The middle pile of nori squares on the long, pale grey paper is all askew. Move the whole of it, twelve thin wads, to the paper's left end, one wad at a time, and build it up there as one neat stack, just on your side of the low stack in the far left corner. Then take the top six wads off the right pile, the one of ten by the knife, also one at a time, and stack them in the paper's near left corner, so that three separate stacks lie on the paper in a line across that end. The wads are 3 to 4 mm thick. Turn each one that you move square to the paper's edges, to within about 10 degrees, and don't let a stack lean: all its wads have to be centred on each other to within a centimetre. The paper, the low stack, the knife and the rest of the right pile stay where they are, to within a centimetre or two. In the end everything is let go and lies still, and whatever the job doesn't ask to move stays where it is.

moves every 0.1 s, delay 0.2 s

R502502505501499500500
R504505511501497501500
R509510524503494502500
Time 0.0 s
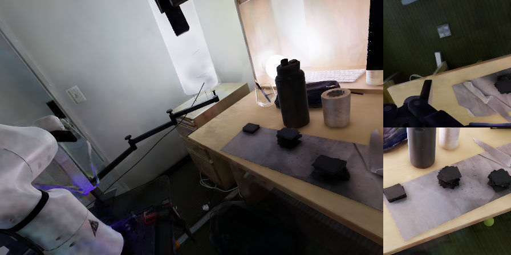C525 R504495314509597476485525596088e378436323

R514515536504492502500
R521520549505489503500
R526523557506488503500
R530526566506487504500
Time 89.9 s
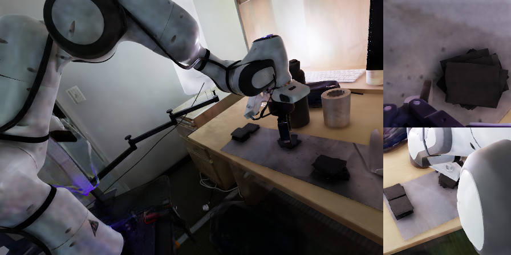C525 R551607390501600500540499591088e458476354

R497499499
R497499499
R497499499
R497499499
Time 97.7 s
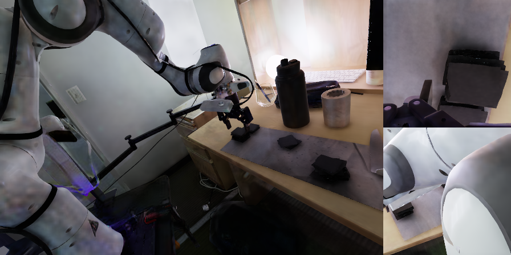C525 R515601422500600500431499573088e447464357

R519481479500517500500
R533484466500526501500
R542489457501531501500
R552494451501534502500
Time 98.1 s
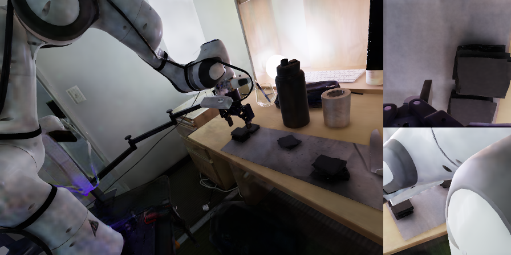C525 R519597419501600500438501579088e446463355

R558498450502535502500
R558504453502535502500
R557511458502535502500
R547524470502533502500
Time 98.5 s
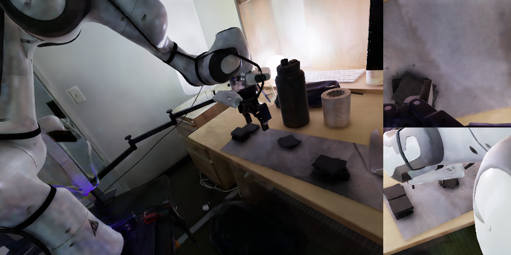C525 R533594402502600499468502595088e448462351

R539534480502531502500
R526538493502526502500
R517538502503522502500
R511532507503514501500
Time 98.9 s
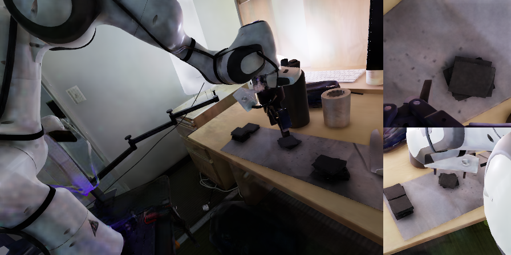C525 R546597389501600498501502600088e453467349

R510525509502508500500
R510518509502504499500
R509513508502502499500
R509510508
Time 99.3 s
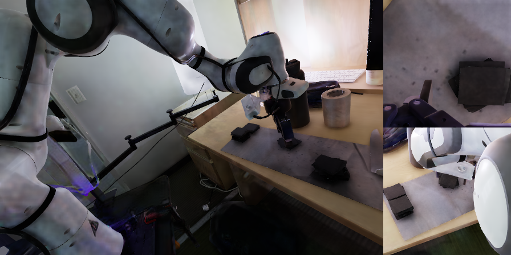C525 R547605388499600498515502599088e457473351

R508508507
R508508506
R508508506
R508508506
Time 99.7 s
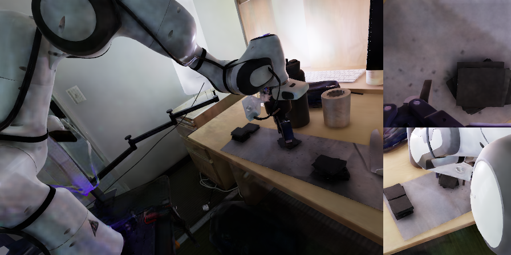C525 R547606388499600498515502599088e457474351

R507507505
R505506504
R503503502
hold
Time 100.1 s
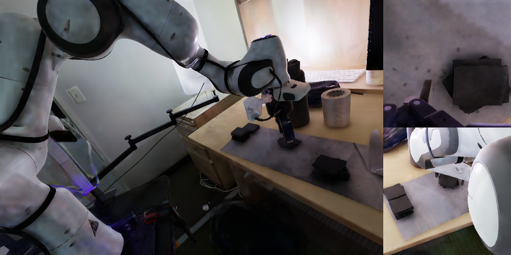C525 R549608389500600499517501599088e458475352

hold
R499498499
R498498499
R498498499
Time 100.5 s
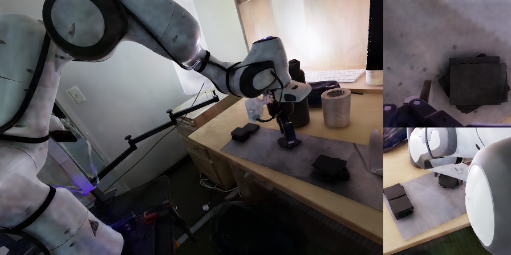C525 R550608390500600500517500599088e458476352

R498499499
R498499499
R498499499
R498499499
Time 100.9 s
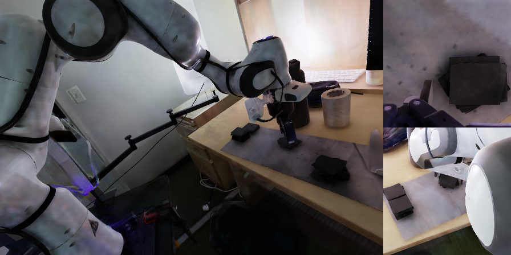C525 R550608390500600500516500599088e458476352

R498499499
R498499499
R498499499
R498499499
R498499499
R498499499
R498499499
R498499499
R498498499
R499498499
R499499500
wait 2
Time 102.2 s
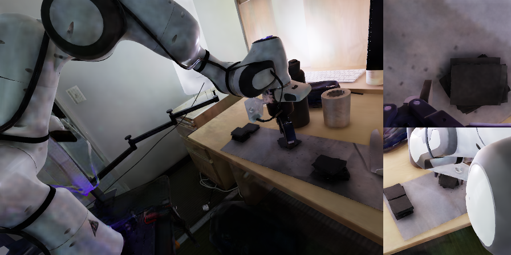C525 R549608390500600500516500599088e458476352

hold
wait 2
R500500500500499500460
R500500500500499500460
R501500500500499500460
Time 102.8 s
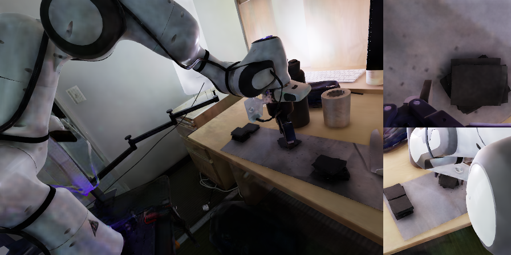C525 R549608390500600500516500599087e458476352

R500500500500499500460
R501500500500499500460
R501500500500499500460
R500500500500500500460
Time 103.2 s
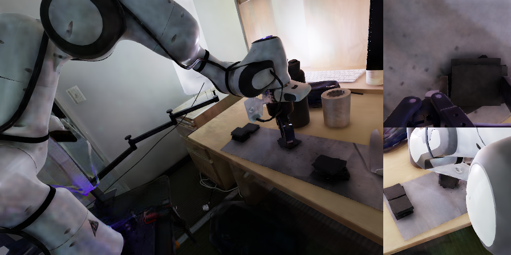C525 R549608390500600500515500599054e458476352

R500501500500500500460
R500501500500500500460
hold
R500494500
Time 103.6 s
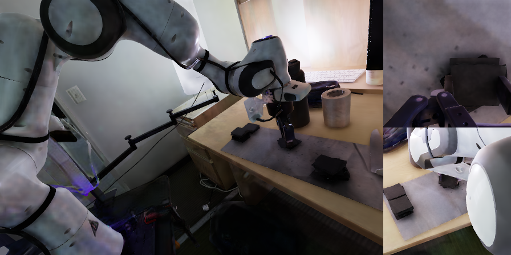C525 R549608390500600500515500599049e458475352

R500488500
R497474503500493500490
R493462506500485501490
R477459518500478501490
R463461528499474501490
R447473540499472500490
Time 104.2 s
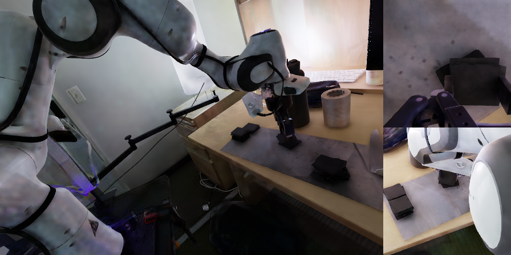C525 R549602392500600501507499600049e456473351

R437484548498471500490
R435493549498471500490
R439498547498470499490
R451502540499472498490
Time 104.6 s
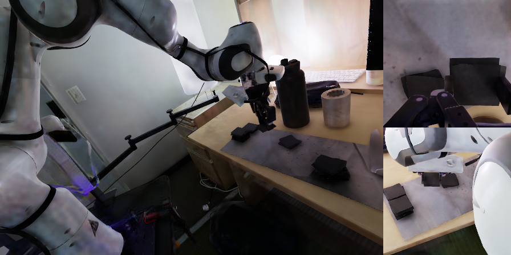C525 R535594405498600501479498598049e450465352

R460505533500473497490
R474509522500478497490
R483512515500482497490
R493512507500489498490
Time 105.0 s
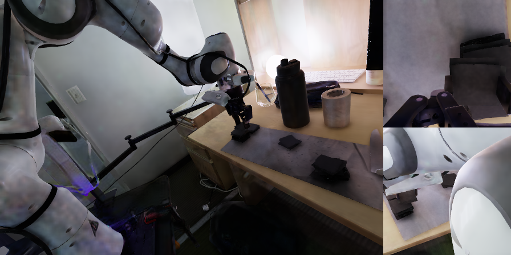C525 R519595419497600500452498588049e445462355

R500512504500493498490
R504511503500497498490
R506511503501498497490
R506509503
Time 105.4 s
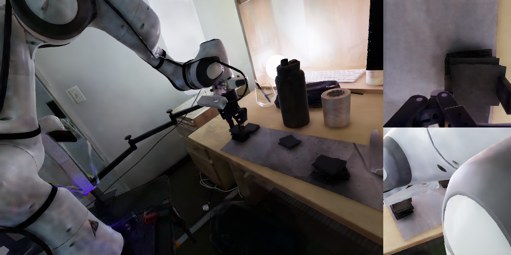C525 R514597421497600500442499582049e445462356

R506507503
R506505503
R507504503
R507504503
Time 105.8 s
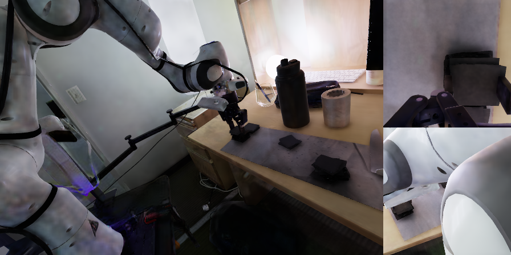C525 R514599422498600500442499581049e445463357

R506504502
R504504501
R504502501
R503501501
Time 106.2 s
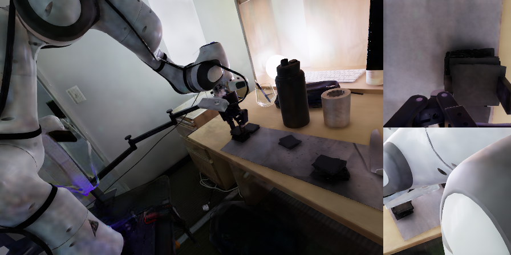C525 R515599422499600501441499581049e446463357

R502499501
R502499502
R501499502
hold
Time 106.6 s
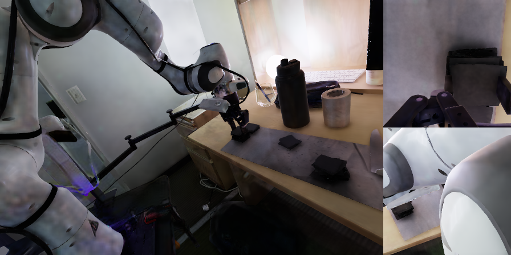C525 R515600422500600501441499580049e446463357

hold
hold
hold
hold
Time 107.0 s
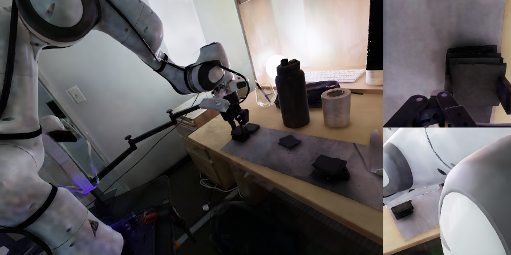C525 R516600422500600501441499580049e446463357

hold
hold
R500500499499500501539
R500500499499500501539
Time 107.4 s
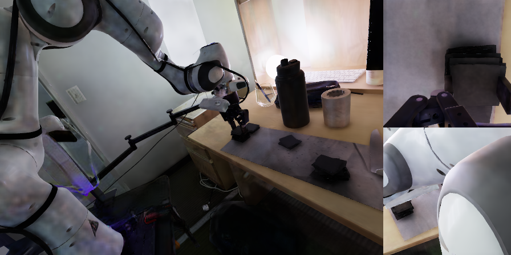C525 R516600423500600501441499581049e446464357

R499500499499500501539
R499500499499500500532
R499500499500500500524
R499500500500500500515
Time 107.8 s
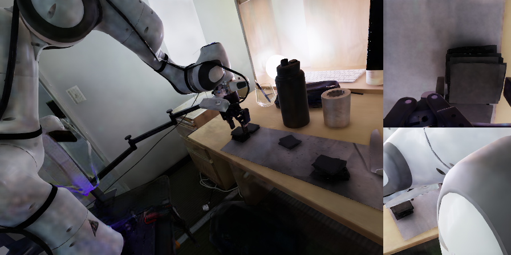C525 R516600422500600500441500581069e446464357

R500494499500500500507
R501488498
R510483487500504500500
R518479476500508500500
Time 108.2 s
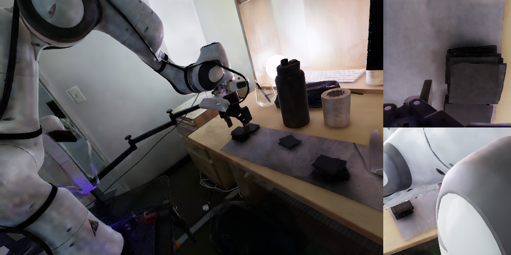C525 R516600422500600500441500581088e446464357

R530481460500513500500
R538484450501515501500
R547489445502517501500
R554493444502517502500
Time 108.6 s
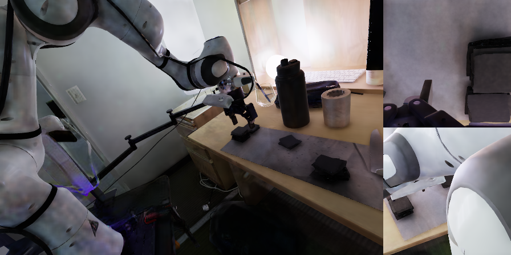C525 R523596415501600498447502585088e446463355

R556501451503517502500
R557510459503517502500
R547525474503515502500
R537536485503515501500
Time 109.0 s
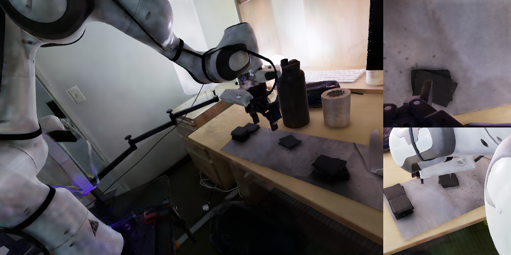C525 R539593397501600498464503593088e450464349

R522539497503513501500
R512537504503511501500
R508528507503507500500
R507519507503504499500
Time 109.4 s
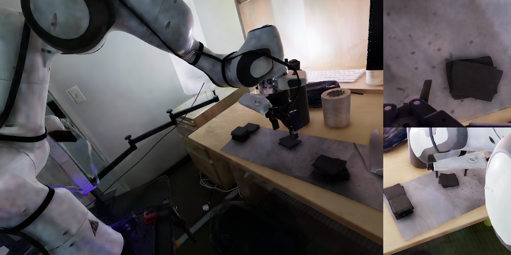C525 R548602389499600497477503597088e457472349

R506511507503503499500
R506507506503502499500
R505504505503502499500
R504502505503501499500
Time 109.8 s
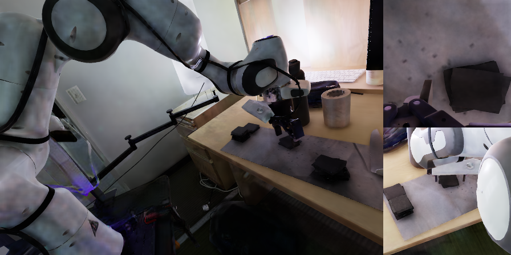C525 R549608389498600497480502598088e460477350

R503502504503501499500
R503501504503501499500
R503501504503501499500
R503501503503501499500
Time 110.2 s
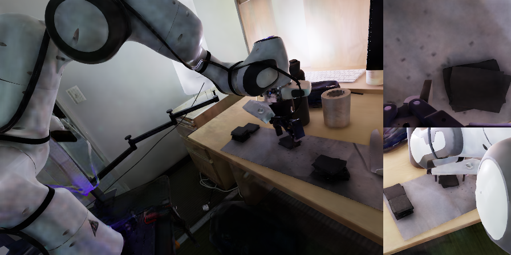C525 R550609390498600498481502598088e460478350

R502501502
hold
hold
hold
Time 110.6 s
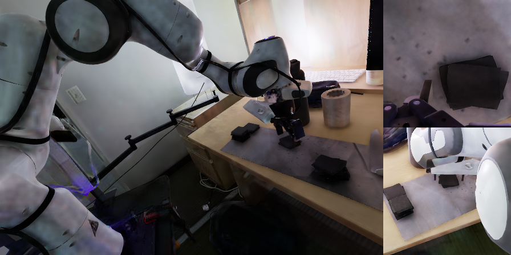C525 R550609391499600500483500599088e460478350

hold
hold
hold
hold
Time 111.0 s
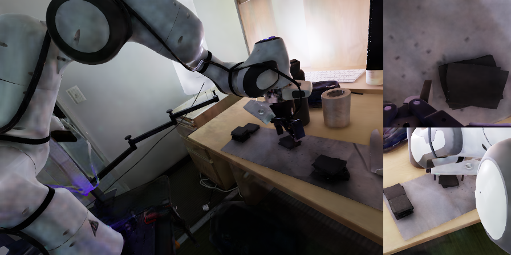C525 R551609391499600500482500598088e460478350

hold
R499500499500498500460
R499500499500497500460
R499500499500497500460
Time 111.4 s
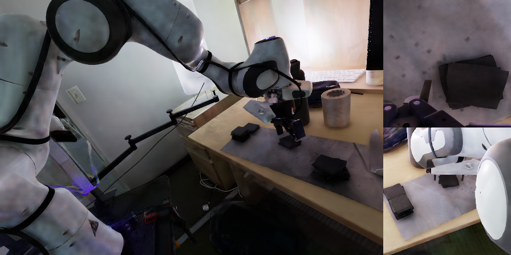C525 R551609391499600500482500598087e460478350

R499500499500498500460
R499500500500499500460
R499500500500500500460
R499500499500500500460
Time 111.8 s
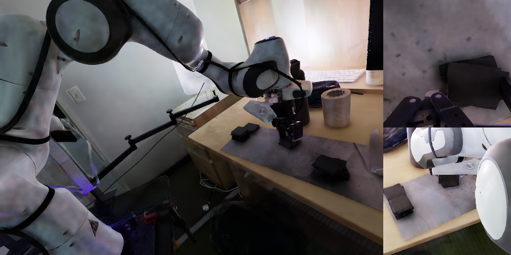C525 R551609391499600500479500598055e460478350

R499500499500500500460
R499500499500500500460
hold
R498494500
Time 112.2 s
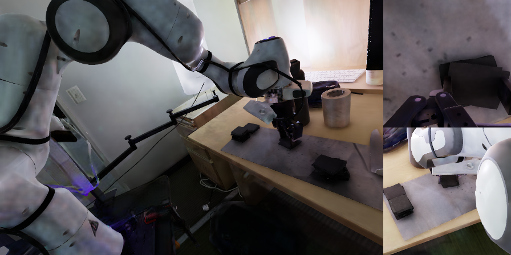C525 R551609391499600500479499598051e460477350

R498487500
R495472502500495500490
R492458503500490500490
R475451512499484500490
R457450519498481501490
R437462531497480502490
R424474539497479502490
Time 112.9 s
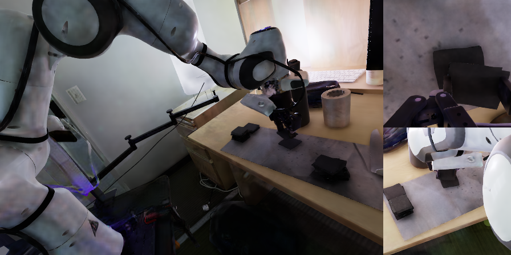C525 R550601394501600502470498595051e457473349

R424486543497479501490
R430492544497479500490
R444497539498480499490
R456500534498481499490
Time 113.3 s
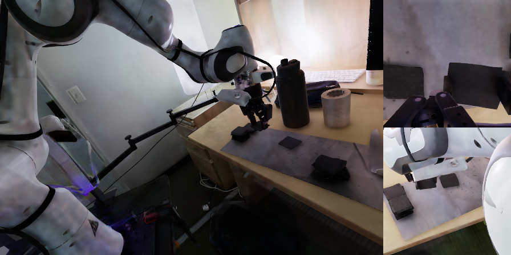C525 R528594411499600502448498585051e449463351

R471504524499485499490
R481508517499487498490
R492509508499492498490
R498511502499495498490
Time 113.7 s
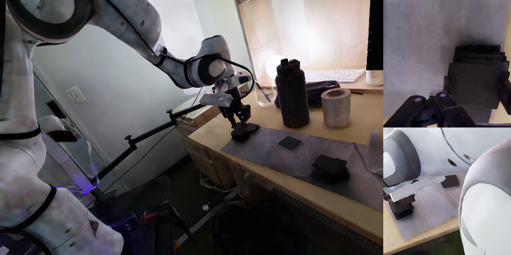C525 R516595421498600501435498576051e446462354

R502510500
R503508500
R504505500
R504502500
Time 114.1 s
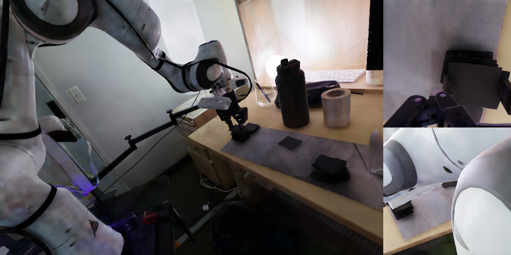C525 R514598422499600501432498573051e446462355

R505501500
R505500500
R504500500
R504500500
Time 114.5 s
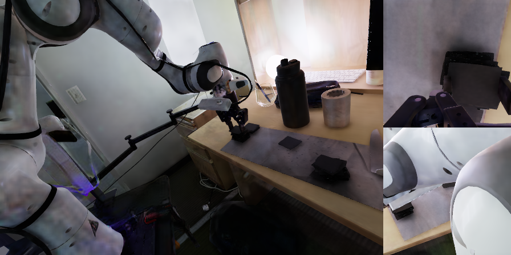C525 R514599422499600501431498573051e446463355

R503500501
R502500502
R501500502
hold
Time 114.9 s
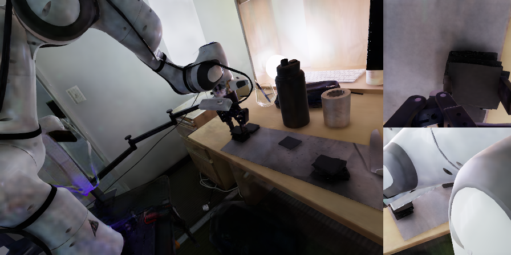C525 R514599421500600501431499572051e446463356

hold
hold
hold
hold
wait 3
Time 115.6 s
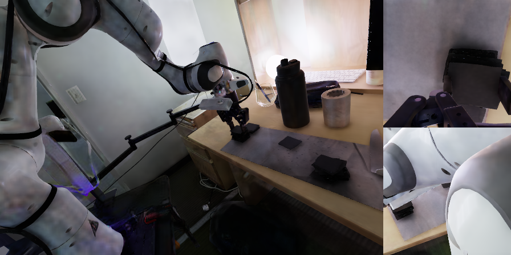C525 R515599422500600501431500572051e446463356

R500499500500501501537
R500499500500501501537
R499500500500501501537
R499500499499501501530
R498500499499500501522
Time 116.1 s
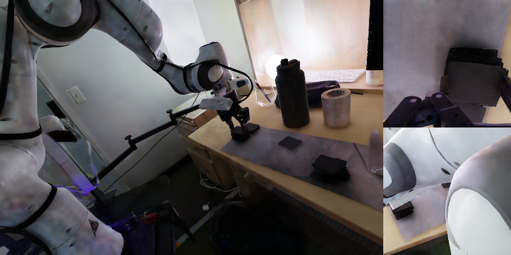C525 R515599422500600501431500572062e446463356

R499500499500500501513
R500493499500500500505
R500487498
R508483485500503500500
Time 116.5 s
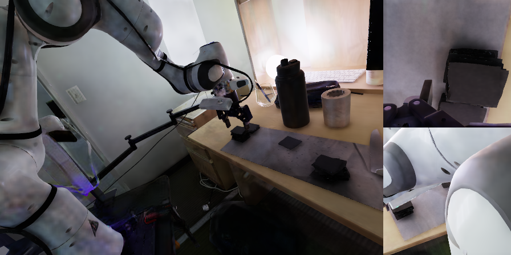C525 R515599422500600500431500573088e446463356

R515479471500506500500
R527481454500509501500
R535484442500511501500
R547489437501511501500
